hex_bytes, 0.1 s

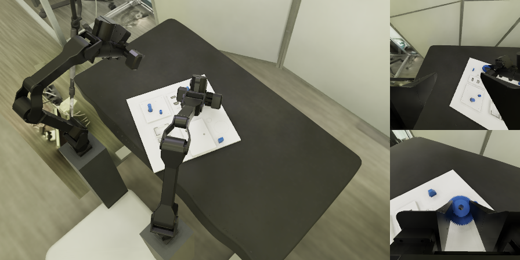R 30 1123 838, 16 68 71, 97 1 -22, 28. L -228 885 870, 53 62 58, 73 1 -68, 86. Camera 1178, 0 86 51, 100 0 0

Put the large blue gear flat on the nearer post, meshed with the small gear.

7F57FF80C800800800FFC800800800800800800004
